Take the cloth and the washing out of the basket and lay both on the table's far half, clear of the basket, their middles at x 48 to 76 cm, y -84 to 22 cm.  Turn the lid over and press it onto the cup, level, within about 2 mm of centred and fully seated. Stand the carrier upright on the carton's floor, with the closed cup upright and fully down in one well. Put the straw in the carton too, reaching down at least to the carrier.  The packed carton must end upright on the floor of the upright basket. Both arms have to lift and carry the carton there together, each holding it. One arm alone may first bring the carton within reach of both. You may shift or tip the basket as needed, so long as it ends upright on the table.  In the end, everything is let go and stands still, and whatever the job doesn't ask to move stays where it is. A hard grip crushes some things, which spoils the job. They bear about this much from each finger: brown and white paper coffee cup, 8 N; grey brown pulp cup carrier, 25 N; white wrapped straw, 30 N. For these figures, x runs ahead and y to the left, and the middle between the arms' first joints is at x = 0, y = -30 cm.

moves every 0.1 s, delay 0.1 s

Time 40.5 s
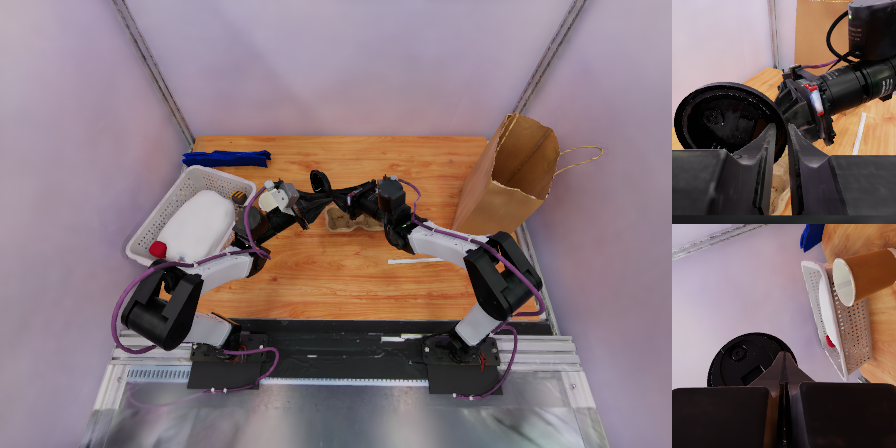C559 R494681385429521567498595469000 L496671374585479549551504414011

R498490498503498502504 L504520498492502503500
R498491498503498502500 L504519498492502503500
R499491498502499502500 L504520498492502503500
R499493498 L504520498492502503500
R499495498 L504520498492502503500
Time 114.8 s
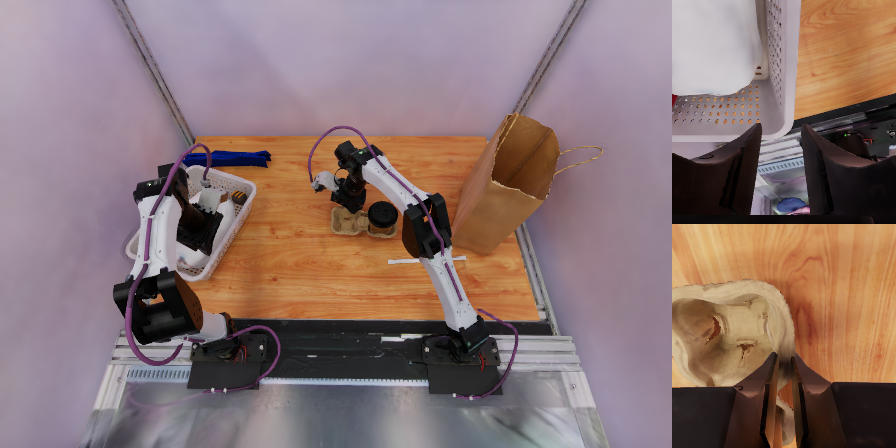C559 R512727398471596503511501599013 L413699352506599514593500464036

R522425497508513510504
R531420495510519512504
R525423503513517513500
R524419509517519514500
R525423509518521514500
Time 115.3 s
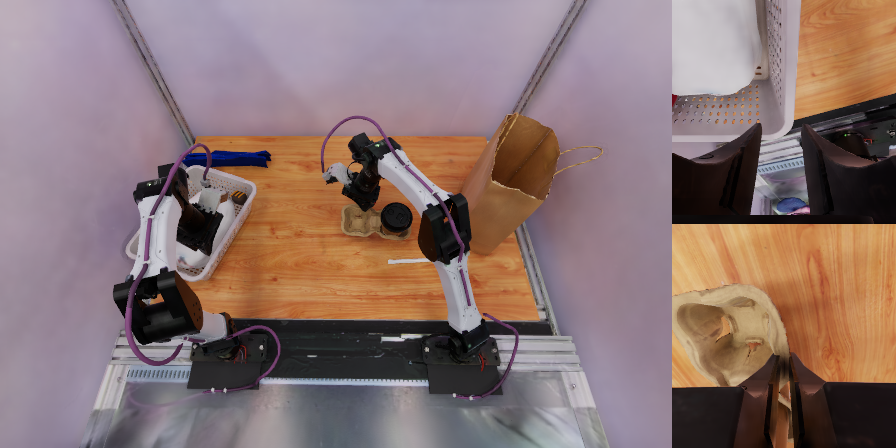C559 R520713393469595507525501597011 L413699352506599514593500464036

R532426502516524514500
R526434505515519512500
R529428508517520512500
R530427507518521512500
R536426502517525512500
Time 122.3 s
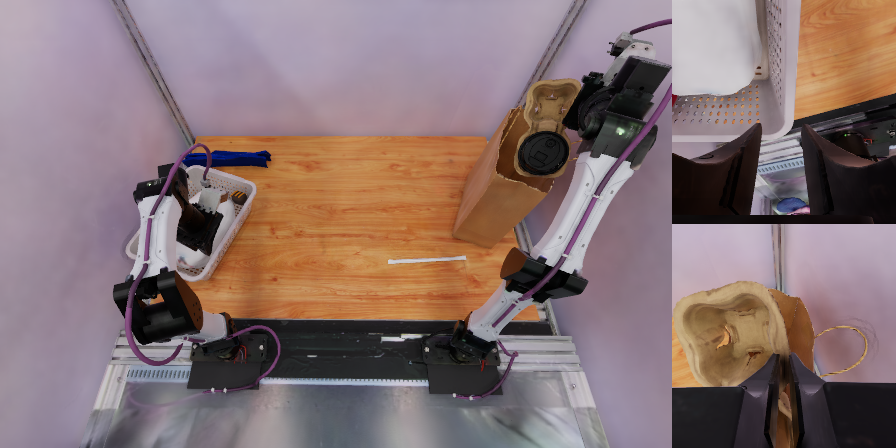C559 R627624395534538586593499464010 L413699352506599514593500464036

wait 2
R499499498
R499499499
R499498499
R499498499
R500498499
R507498511503501499500
R514499523505501498500
R517507531503501498500
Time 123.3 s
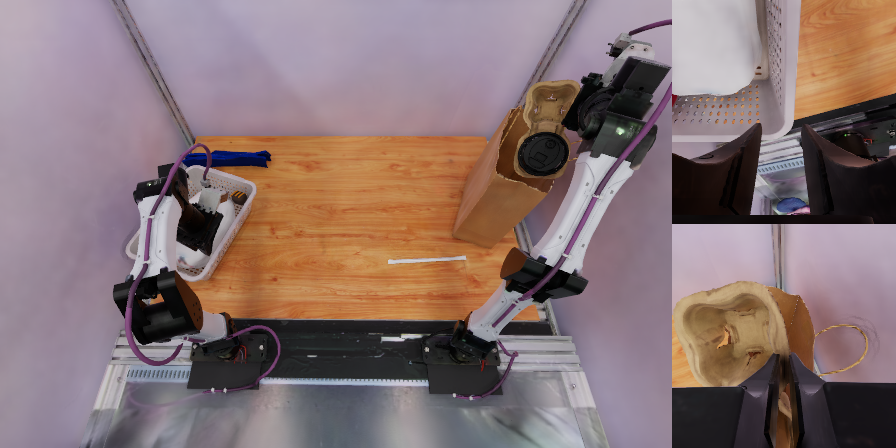C559 R627624395534538586593499464010 L413699352506599514593500464036

R520517536500501499500
R518529533496502500500
R515532527493502500500
R511529521493503499500
R511532519492503499500
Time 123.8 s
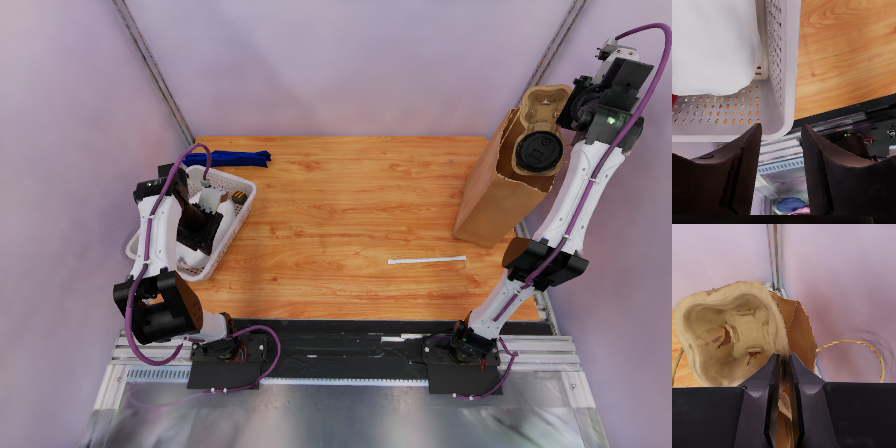C559 R632635405534545583593498463010 L413699352506599514593500464036

R509537519490503499500
R507541518488503499500
R506547515485502500500
R504552512483502500500
R503537507487502500500
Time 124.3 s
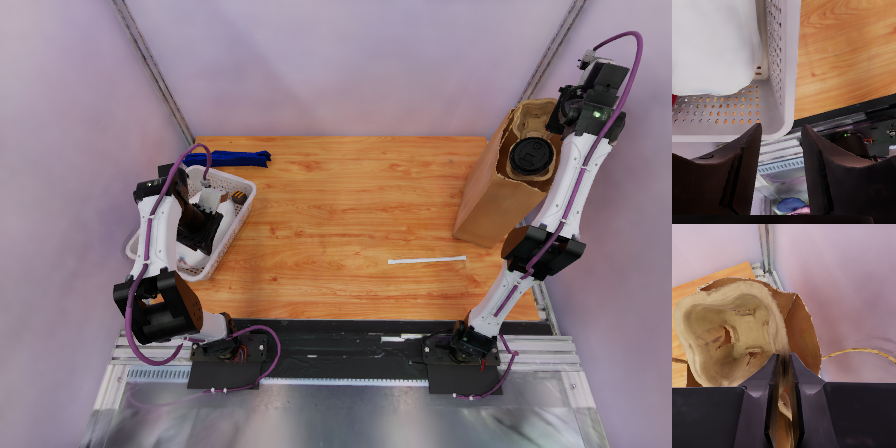C559 R635650411535556575592494461010 L413699352506599514593500464036

R500533502487502499500
R498534500486501498500
R498527500488501498500
R498536500487501499500
R498545499486501501500
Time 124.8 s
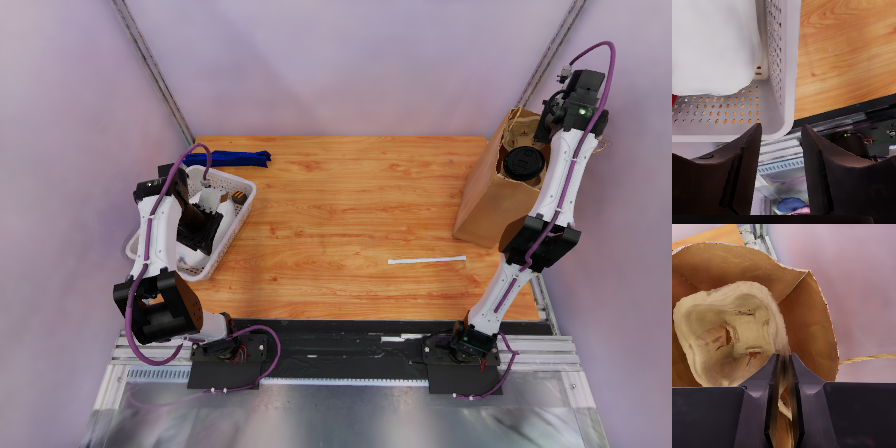C559 R635661411536566566592488462010 L413699352506599514593500464036

R499539499488501500500
R499541500490501501500
R499540502492502501500
R499538503494502501500
R499535503496502501500
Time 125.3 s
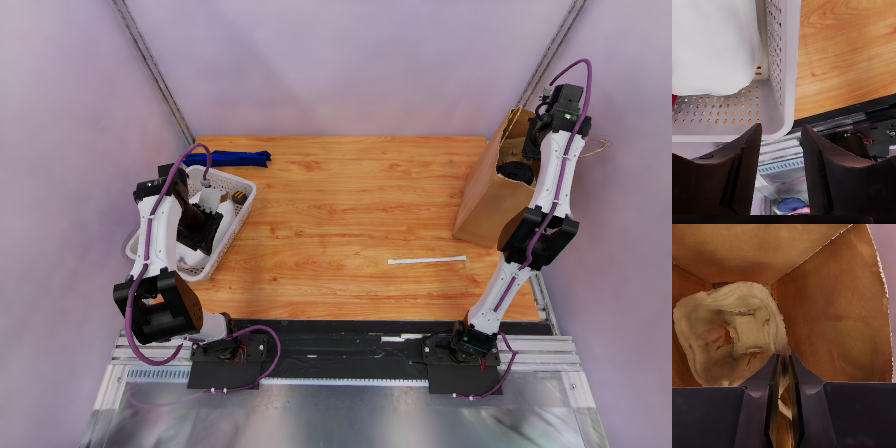C559 R634679409533578553592485464010 L413699352506599514593500464036

R499533506499502500500
R500525506
R498525505501502499500
R498522506503502498500
R498514507504503497500
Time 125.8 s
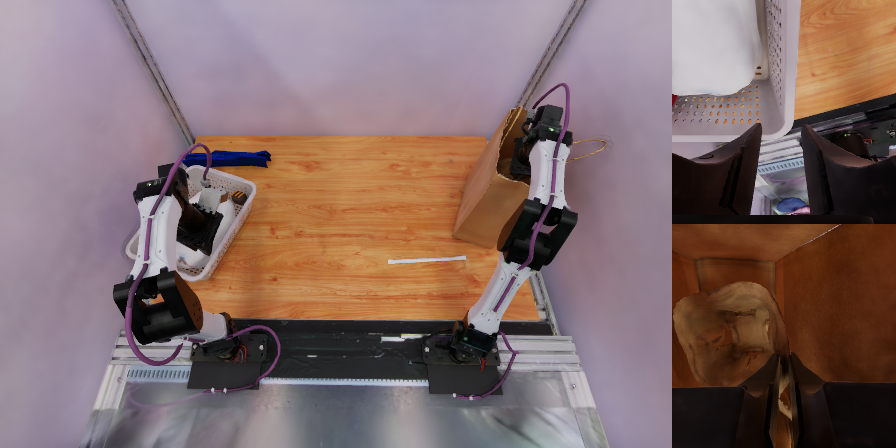C559 R633696408530584545593485466010 L413699352506599514593500464036

R497517505503502497500
R497517506503502497500
R497523504502502499500
R496526502500503502500
R497524502500504505500
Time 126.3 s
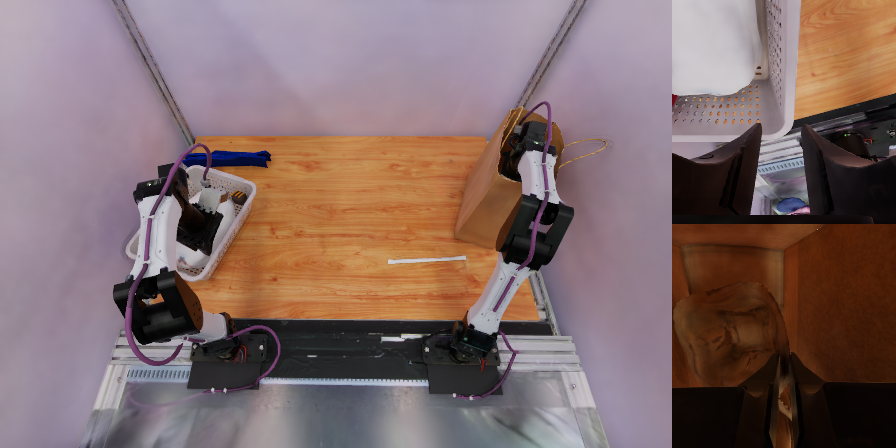C559 R631710408530586542593484467010 L413699352506599514593500464036

R497524502499504507500
R496523502498504507500
R495527499496504509500
R494526498496504509500
R495523497496504510500
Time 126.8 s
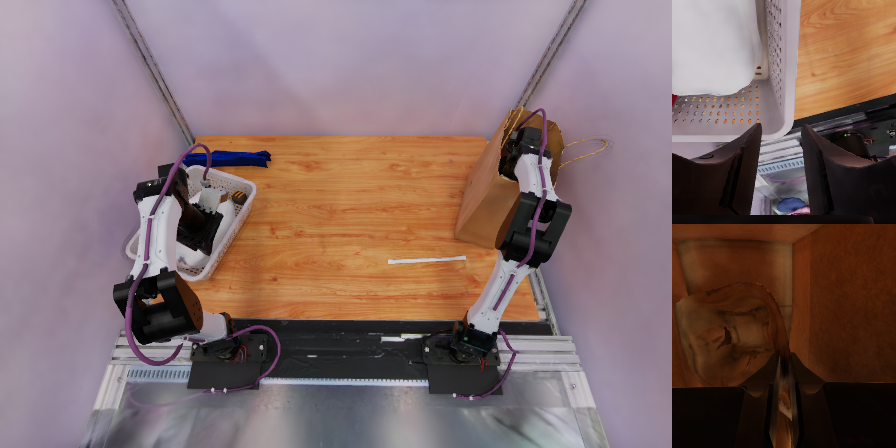C559 R630717408527588540593488465010 L413699352506599514593500464036

R496520496496505510500
R497518495496505509500
R499512496497505507500
R498509497497504506500
R497511497496504507500
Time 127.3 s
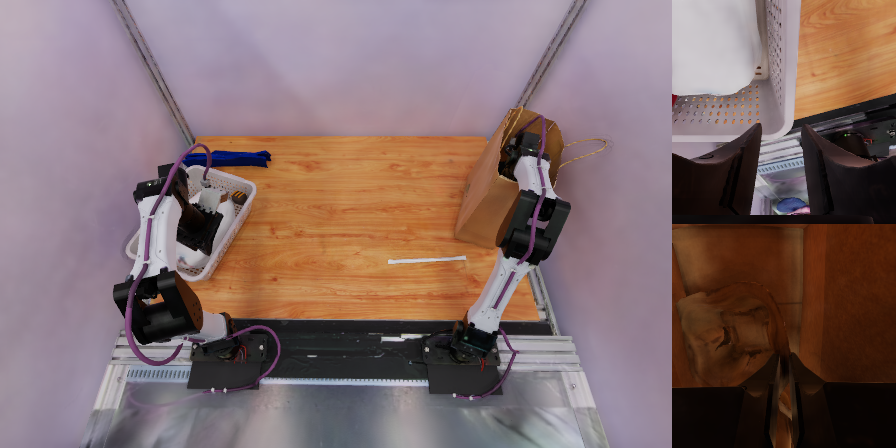C559 R628722407521591537593493463010 L413699352506599514593500464036

R497514497496504508500
R497516496495504508500
R497514495496504507500
R497513495496503506500
R497513495496503505500
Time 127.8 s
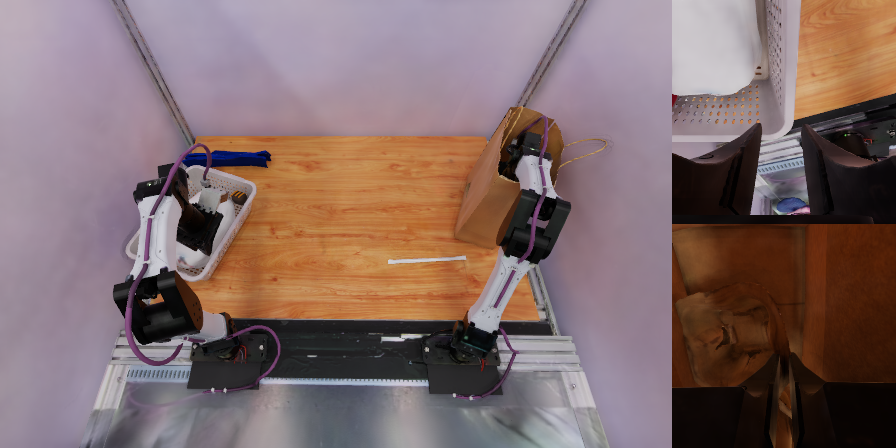C559 R628723407518592536592497461010 L413699352506599514593500464036

R497513495496502504500
R497512495496502504500
R497512495496502504500
R498512495496502504500
R497511496496501503500
R497510496496500502500
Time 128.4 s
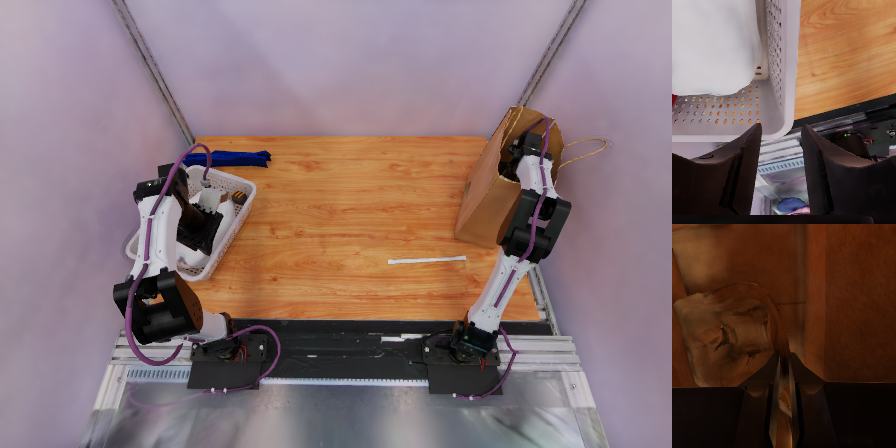C559 R628723407517592535591499459011 L413699352506599514593500464036

R497509496497500501500
R497508496
R497508496
R498508496
R500503498499500500490 L503514502
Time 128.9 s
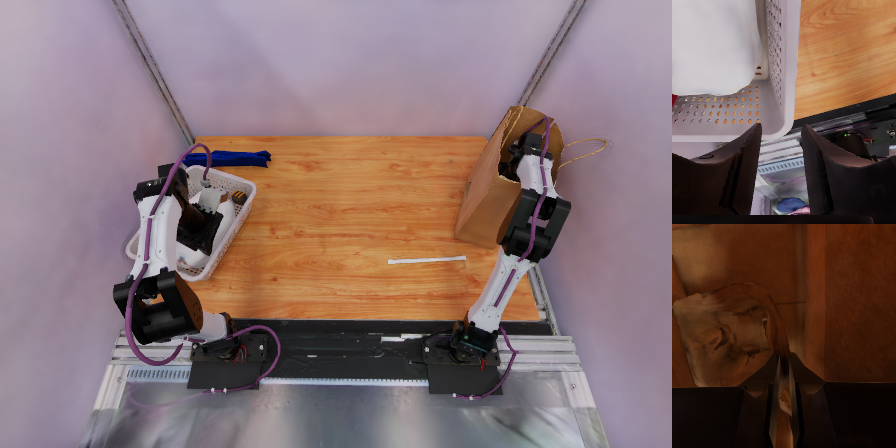C559 R628724407516593534591499459011 L413699352506599514593500464036

R502498500 L507529505
R502497501500500500491 L508530505
R502496501500500500519 L505533506
R502496502501500500519 L501532509503499501500
R499483501502498496517 L499526508503498501500
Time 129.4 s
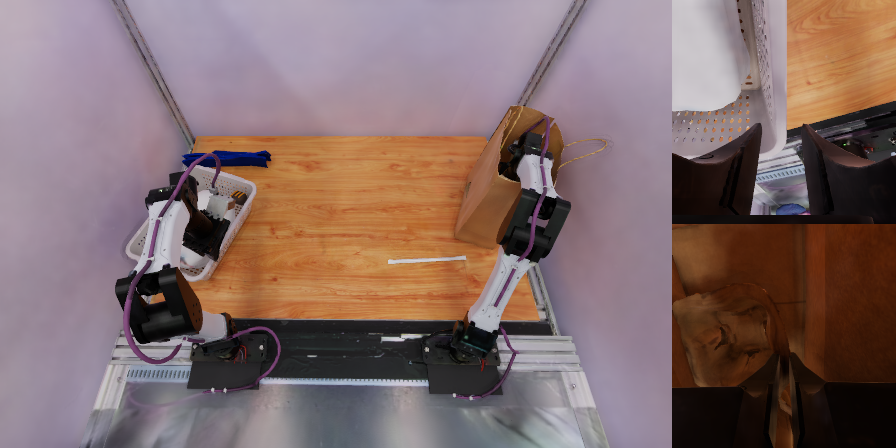C559 R628724407516593533591499459019 L415708352507599512593498463036

R499470504506495491500 L499516507503499501500
R500455505509494488500 L498505509503499501500
R501441505512494486500 L499503506
R502438510513495486500 L500503503
R505422514518496485500 L500503501500499500464
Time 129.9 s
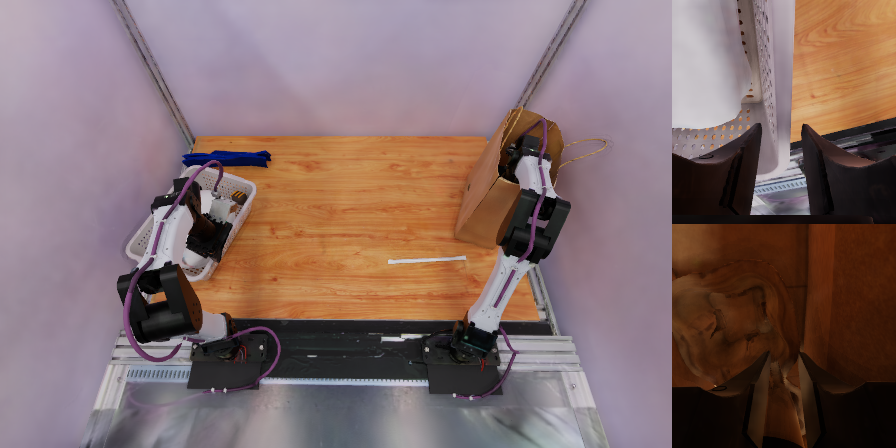C559 R627725403516594530592497461028 L415712353507599514593499463036

R508427514517497487500 L500503501500499500464
R509420513519498487500 L500503499499500500475
R509429512517498488500 L500503499500500500486
R508428512517498488500 L500503499500500500486
R508418512518498488500 L500503499499500500486
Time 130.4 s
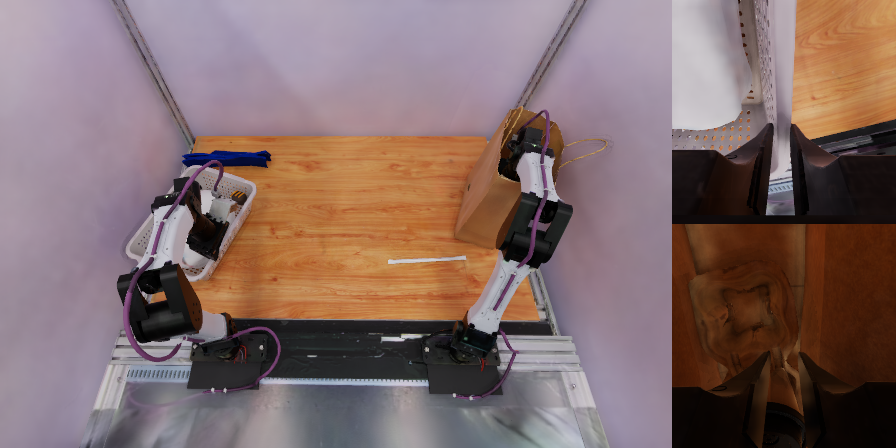C559 R626716404520591535593494463028 L415712353506599515593500464015

R507422512518498489500 L500503499
R507426512517499489500 L500503499
R506419511518499489500 L500503499
R506425510517499490500 L500503499
R506429510516499490500 L500503499
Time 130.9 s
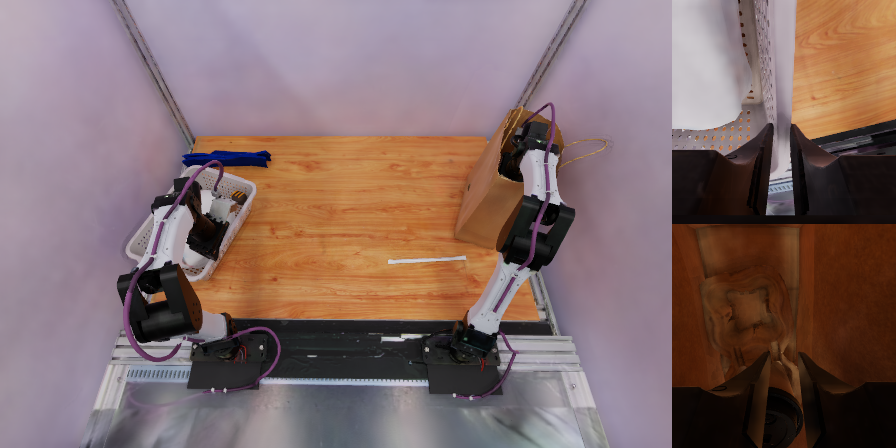C559 R627709405522589539593493464028 L415712353506599515593500464015

R505424508517498490500 L500503499
R504429507516499490500 L500503499
R504416508518499490500 L500503499
R504421507518499491500 L500503499
R504426507517499491500 L500503499
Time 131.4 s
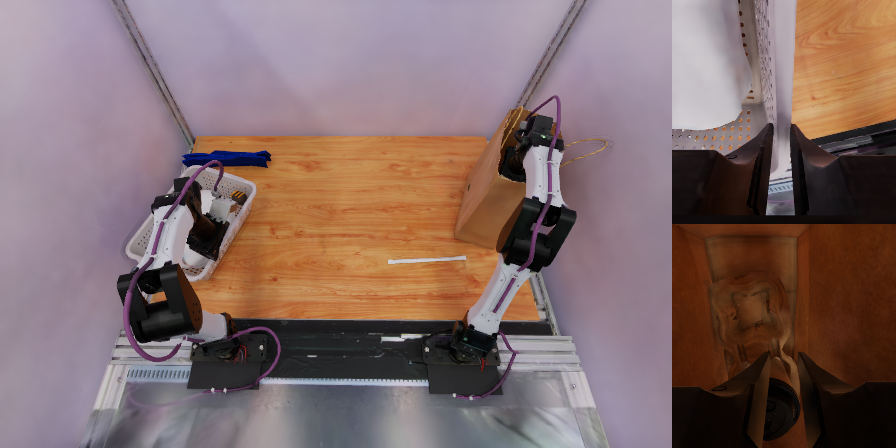C559 R627704406523588542593493464028 L415712353506599515593500464015

R503421505518499492500 L500503499
R503427504516499492500 L500503499
R503415505519499492500 L500503499
R502425504517499492500 L500503499
R501418501519499493500 L500503499
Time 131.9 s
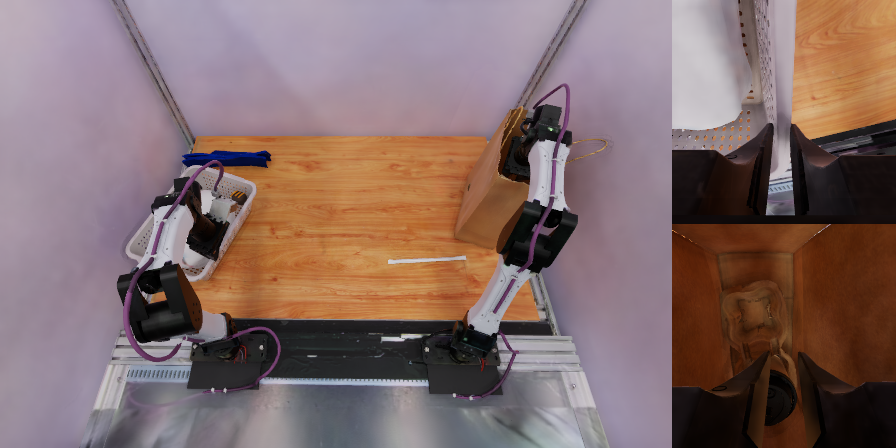C559 R628694407525585547593493463028 L415712353506599515593500464015

R500426501517499493500 L500503499
R500416500520499493500 L500503499
R499422500519499493500 L500503499
R498415499520499493500 L500503499
R498423498518499494500 L500503499
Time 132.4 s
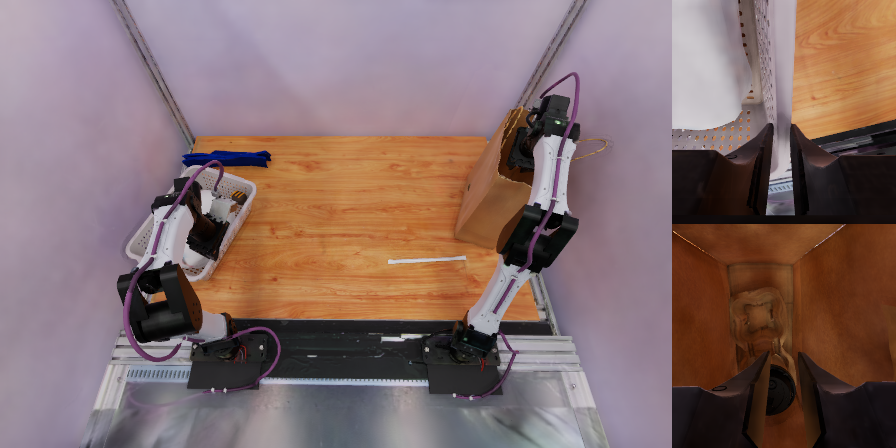C559 R627685408525582551593494463028 L415712353506599515593500464015

R498429498518499494500 L500503499
R497426497519499494500 L500503499
R495420494520499494500 L500503499
R497420494520500493500 L500503499
R498425496520500493500 L500503499
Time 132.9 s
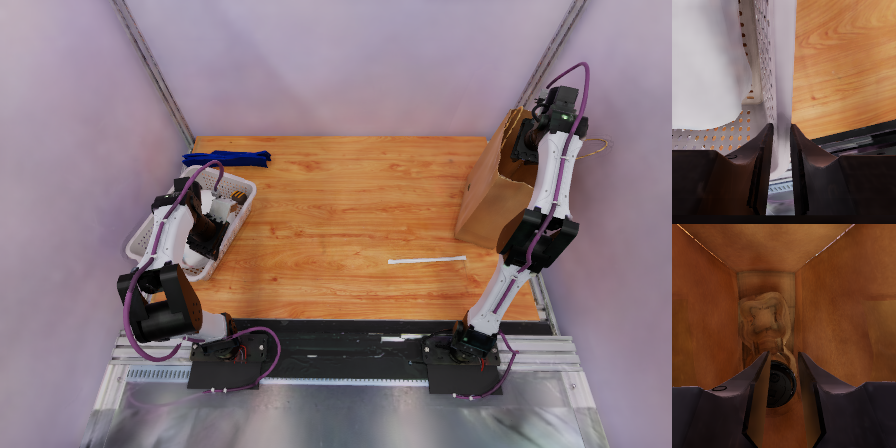C559 R626676409525579556593496464028 L415712353506599515593500464015

R496425493520500494500 L500503499
R492419486521500494500 L500503499
R492419487521500494500 L500503499
R494425488519500494500 L500503499
R491421483520500493500 L500503499
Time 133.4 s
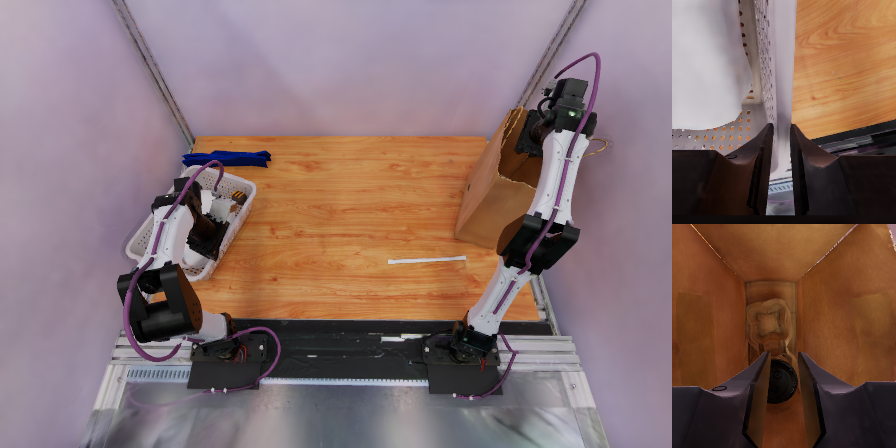C559 R625669408525575561593497464028 L415712353506599515593500464015

R492428485519500494500 L500503499
R490430482518501494500 L500503499
R485429472517501494500 L500503499
R486434475516500494500 L500503499
R482432466516501494500 L500503499
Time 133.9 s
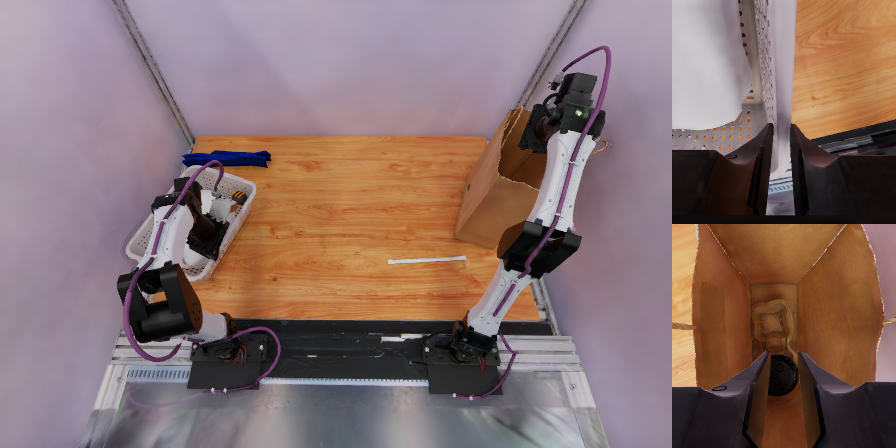C559 R624662406526573564593498464028 L415712353506599515593500464015

R479435462515500494500 L500503499
R480444466513500495500 L500503499
R480447467513500495500 L500503499
R483451470512501495500 L500503499
R484456470511501496500 L500503499
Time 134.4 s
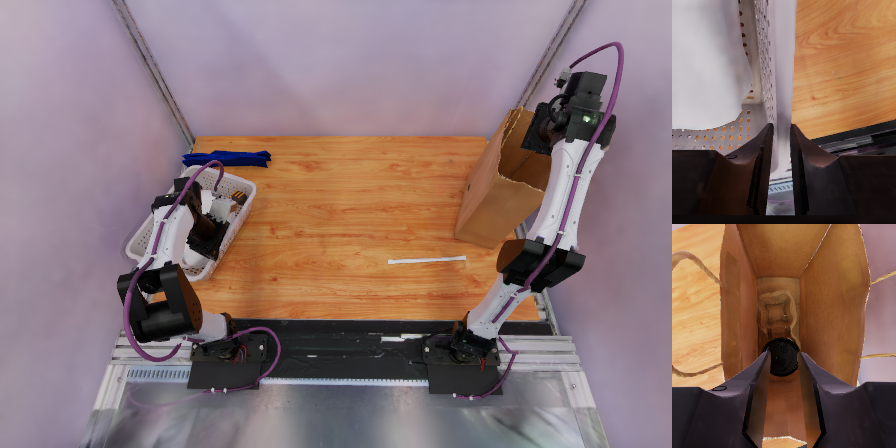C559 R619653397526569567593499464028 L415712353506599515593500464015

R486456472511501495500 L500503499
R489457474511501495500 L500503499
R491457476512502494500 L500503499
R491458478512502494500 L500503499
R492459479512502494500 L500503499
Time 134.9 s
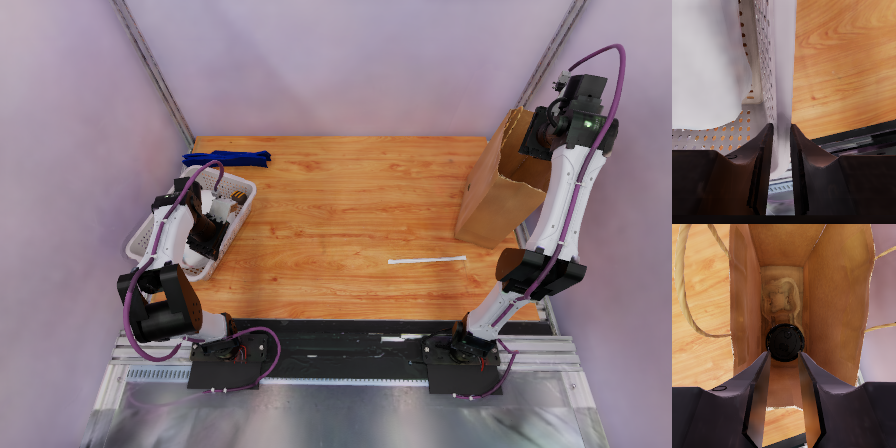C559 R614651390525571566593500465028 L415712353506599515593500464015

R492458480512501494500 L500503499
R493459480512501495500 L500503499
R494461481512501495500 L500503499
R495461484512501494500 L500503499
R496461485513501494500 L500503499
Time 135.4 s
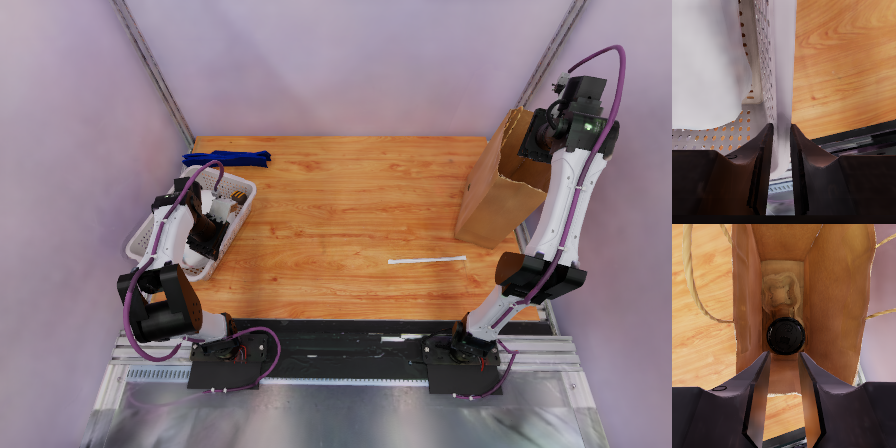C559 R613650388525571566593500464028 L415712353506599515593500464015

R496461487513501494500 L500503499
R497462488512501494500 L500503499
R497461489513501494500 L500503499
R497463489512501495500 L500503499
R499466491511501495500 L500503499
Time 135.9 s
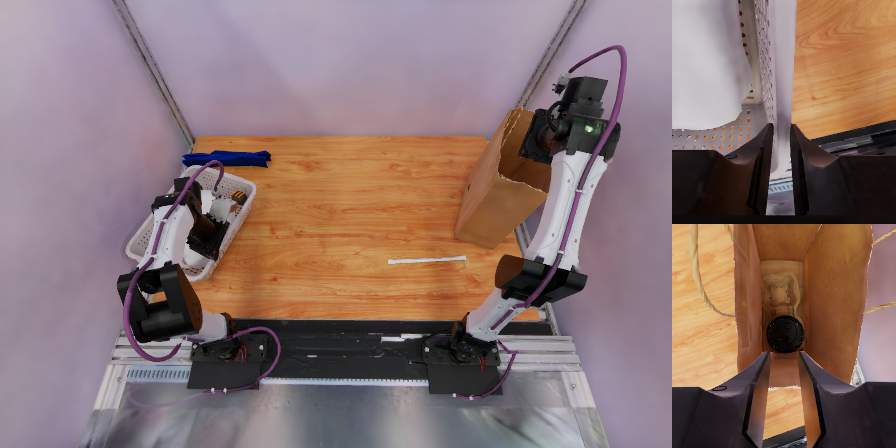C559 R612647386526569567593499464028 L415712353506599515593500464015

R500475496509501497500 L500503499
R501486501506501498500 L500503499
R501498504 L500503499
R501504505 L500503499
R501506504 L500503499
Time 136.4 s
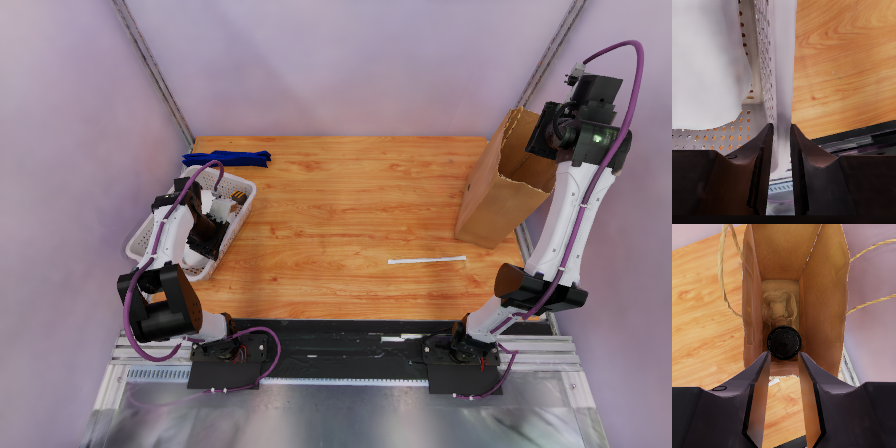C559 R612638384530561574593499463028 L415712353506599515593500464015

R501507503 L500503499
R500507502 L500503499
R500507502 L500503499
R500507502 L500503499
R500506501 L500503499
R500505501 L500503499
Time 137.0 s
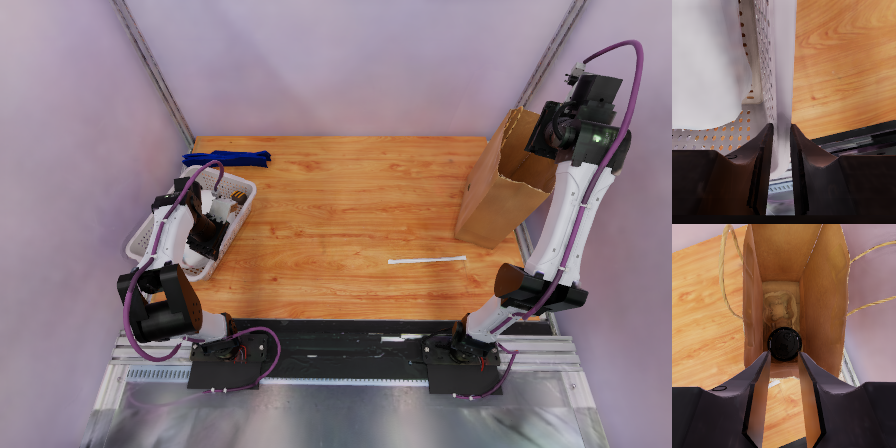C559 R612639384530560574593499463028 L415712353506599515593500464015

R500504501 L500503499
R500502500 L500503499
L500503499
L500503499
L500503499
R491504496496493497500 L500503499
R482507493492487495500 L500503499
R474510489489481493500 L500503499
